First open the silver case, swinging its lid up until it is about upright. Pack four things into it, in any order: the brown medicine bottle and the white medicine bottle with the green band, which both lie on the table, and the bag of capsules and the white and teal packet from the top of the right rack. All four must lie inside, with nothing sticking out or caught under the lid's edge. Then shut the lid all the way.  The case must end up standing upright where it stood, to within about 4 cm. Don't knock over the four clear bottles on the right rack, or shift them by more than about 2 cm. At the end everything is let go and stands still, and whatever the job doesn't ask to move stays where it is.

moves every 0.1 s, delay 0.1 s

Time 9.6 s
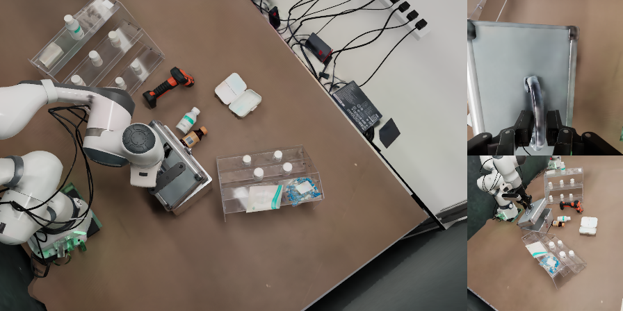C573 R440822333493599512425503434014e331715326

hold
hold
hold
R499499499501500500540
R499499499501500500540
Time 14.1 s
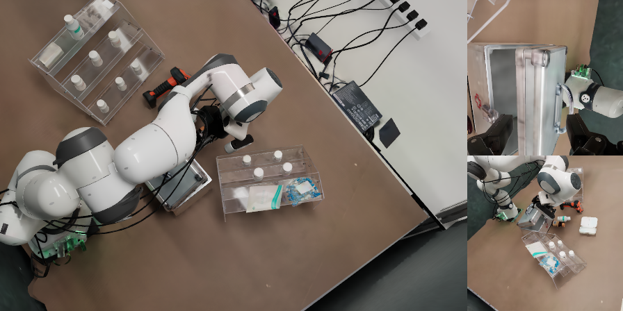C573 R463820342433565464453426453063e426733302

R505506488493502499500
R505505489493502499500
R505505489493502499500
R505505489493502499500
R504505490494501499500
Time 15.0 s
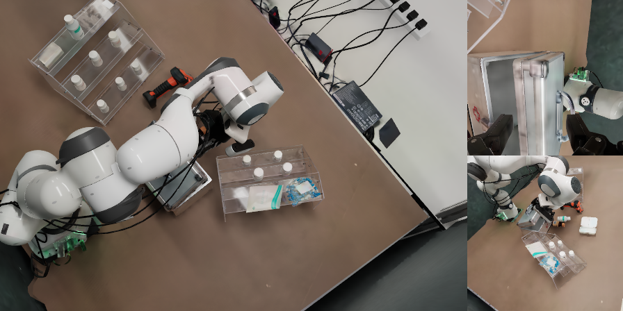C573 R464821339433564461451423458063e427734302

hold
R496504497
R492509493
R488514490
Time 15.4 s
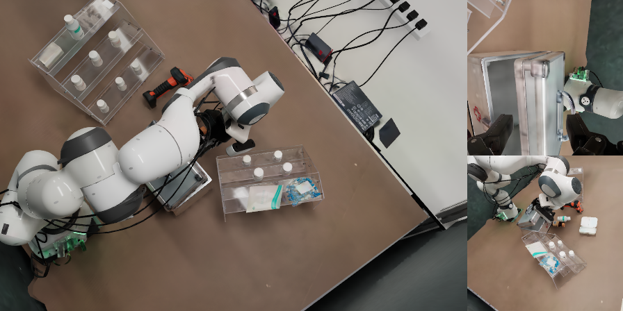C573 R464822339433563461451423459063e428734302

R485518488
R484521487
R484520487
R485516488
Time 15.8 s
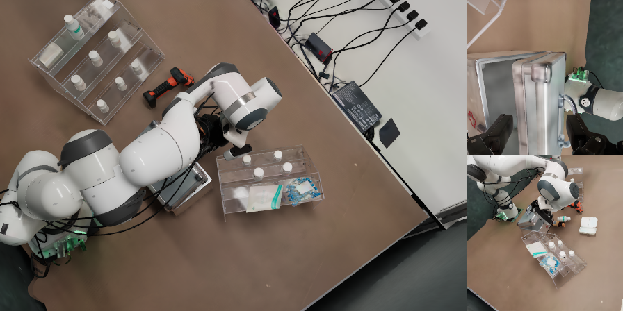C573 R462826337431562461453422459063e428734301

R486511489501499497500
R490498492501499497460
R493488495501499496460
R491477494502499495460
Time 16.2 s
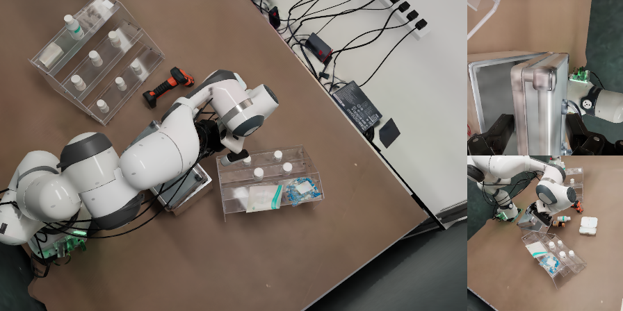C573 R459829335431561462453421460057e427733299

R486470491502499495460
R478467485508499490460
R474466482514499484460
R469468478518499478460
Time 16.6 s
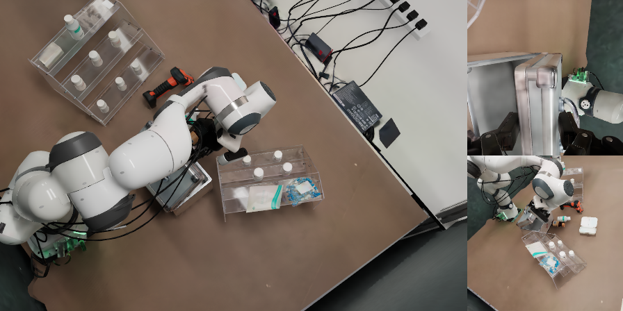C573 R459823334434566464449425457044e421727298

R467470476517499476460
R470479476510499478460
R469482474507500475490
R468483472506500471490
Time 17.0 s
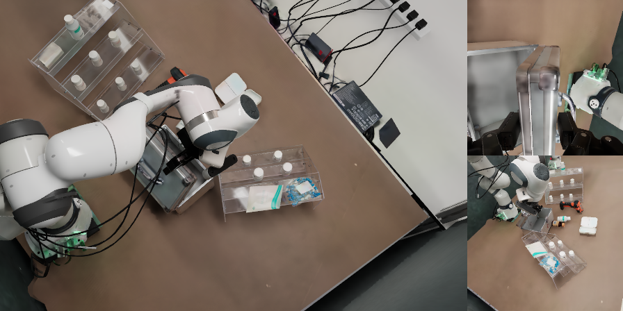C573 R453816330443580483440445442043e396711300

R464485469508501468490
R462486467510502465490
R460488467512502462490
R460491468513502460490
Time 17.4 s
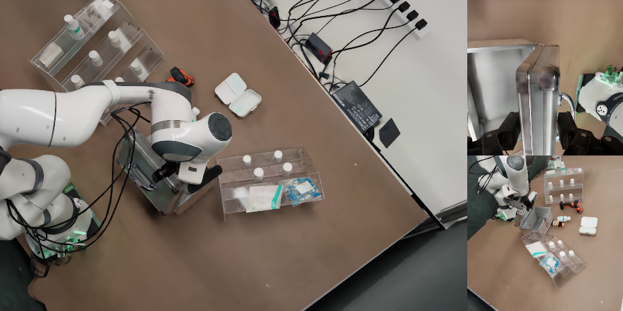C573 R447813324456590497432464436043e368706318

R462495470513503460490
R463499471513502461490
R471502477508500471490
R480505483503499480490
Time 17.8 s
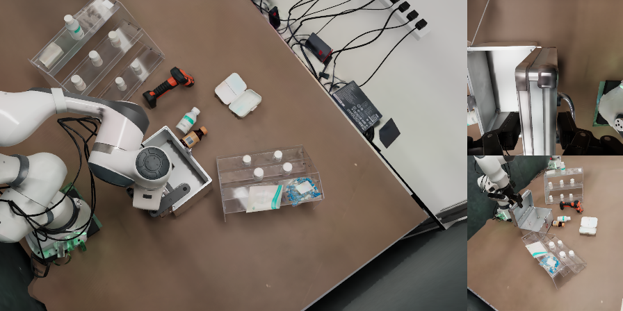C573 R437811317484598515423497436042e336714329

R491506489499499488490
R497506493498498492490
R500506494499498494490
R500506495499498495490
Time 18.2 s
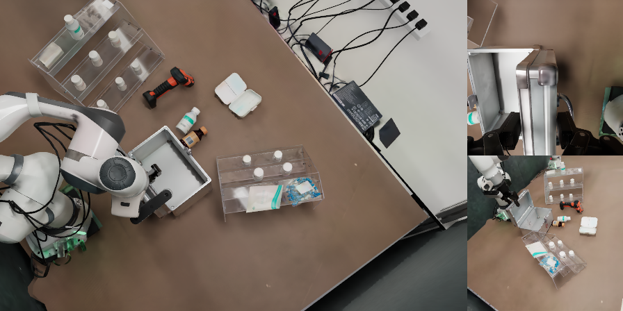C573 R434811315494598517423506436041e323722332

R500505496499499497490
R499504497
R498503499
R498502500
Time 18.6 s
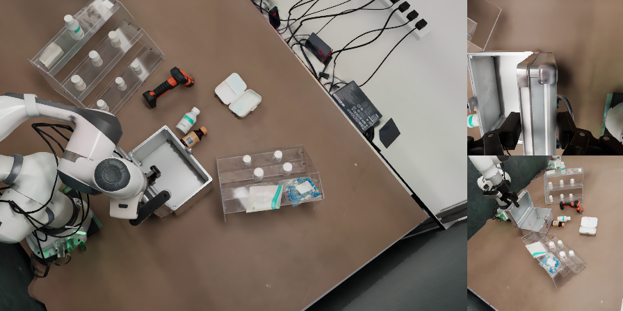C573 R434811313498599516424509435041e321723333

R498502501
R499502501
R499502501
R499501501
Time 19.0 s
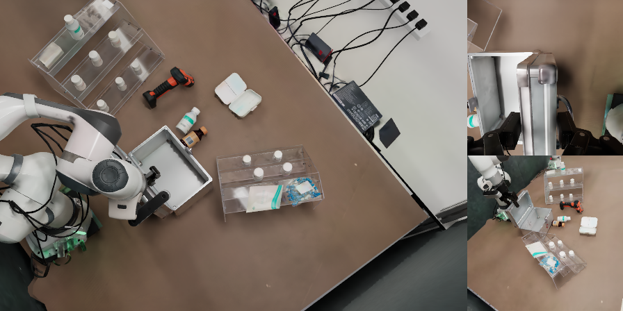C573 R434812313499599516424509435041e321724334

R499501502
R498501502
R498501502
R498501502500500501522
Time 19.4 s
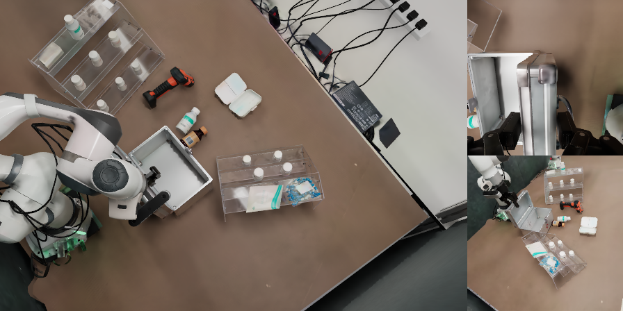C573 R434812313499599516424509435041e321724334

R498501502500500501522
R498501502500500501522
R499500501500500501516
R500499500500501500510
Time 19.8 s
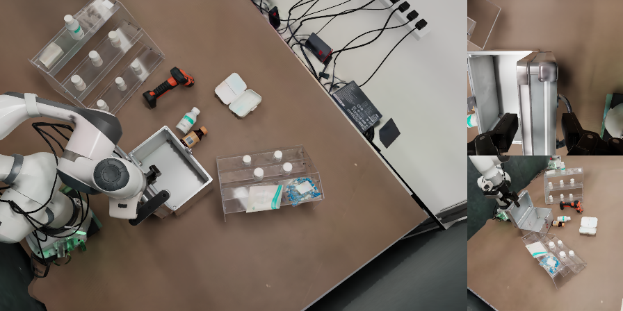C573 R434812314498599516425509435056e321724334

R501498499
R501498499
R501498499
R501498499
R501498499
R501498499
R501498499
hold
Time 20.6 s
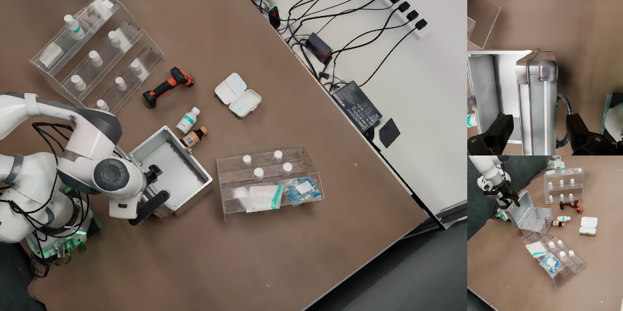C573 R434812314498599516425509435062e321724334

hold
hold
hold
hold
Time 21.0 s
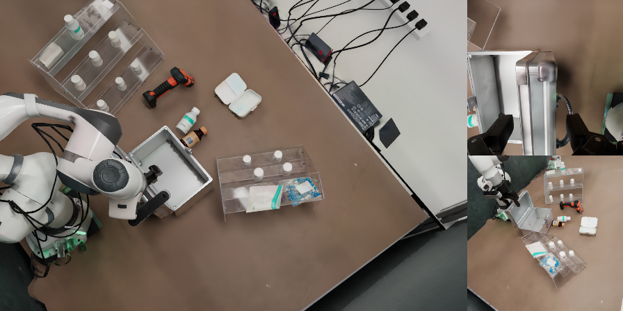C573 R434812313498599516424509436062e321724334

R501480499
R501461499
R503452504500496501500
R506451510500493501500
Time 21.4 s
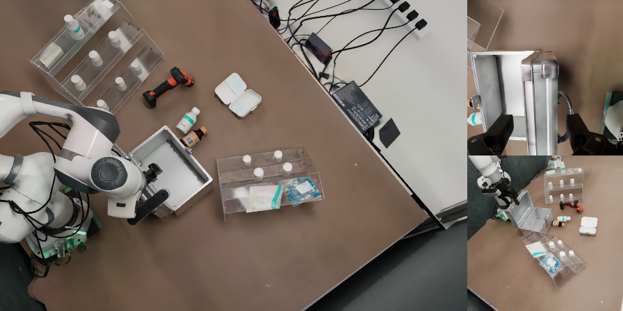C573 R434806314499599516424510435062e321724333

R514472529499483502500
R522493546498474503500
R527510558497465504500
R532520564497461504500
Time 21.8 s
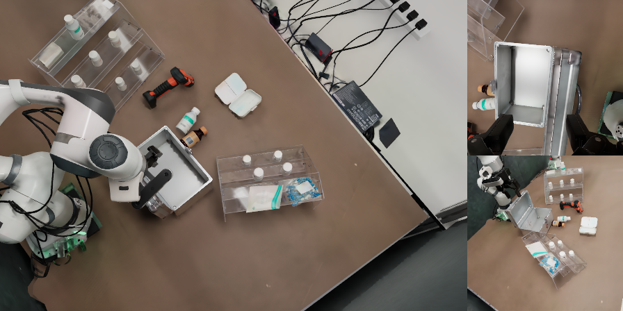C573 R437796322498599514434509425062e322722330

R534524562498460504500
R533526559500459504500
R529527554500459504500
R526528550500459504500
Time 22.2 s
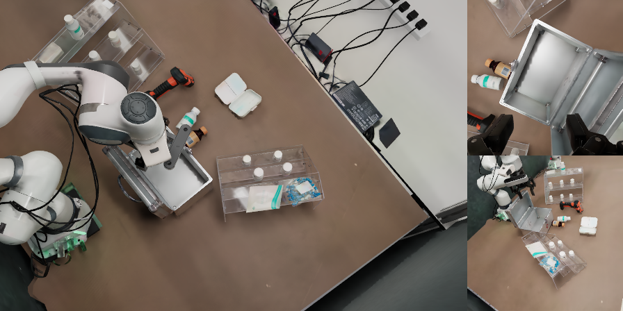C573 R444802341492599508466505406062e332714325

R522530547499459504500
R519531545499458503500
R518532545499458503500
R517532545500459503500
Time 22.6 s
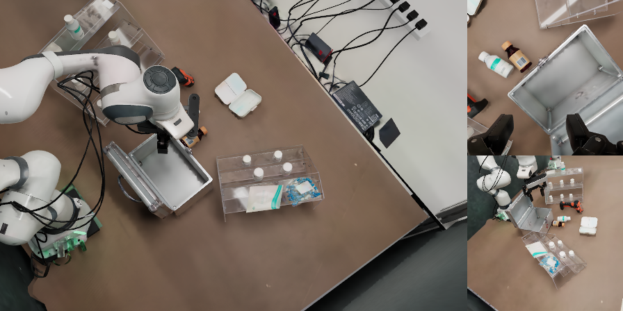C573 R449809354488599501504501400062e345709321

R516532545500459504500
R516532546500459504500
R516532547501459504500
R516532549501459504500
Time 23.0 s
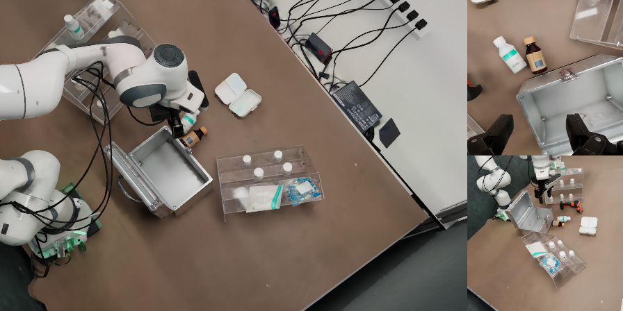C573 R451817365489599492541497409062e360706319

R515533549502460504500
R515534549502461505500
R513542547503468505500
R511549545504475505500
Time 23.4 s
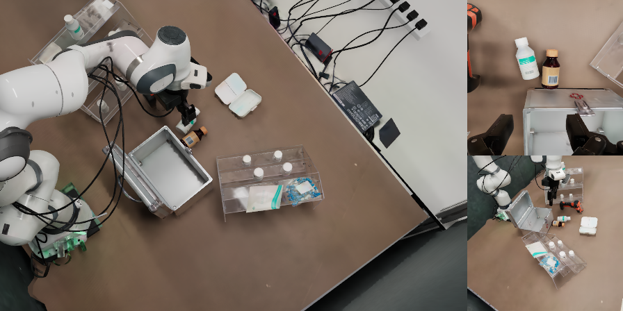C573 R455825377492598484571494430062e377707316

R508560541504484505500
R506566538504492505500
R504564530504496505500
R504559522504499504500
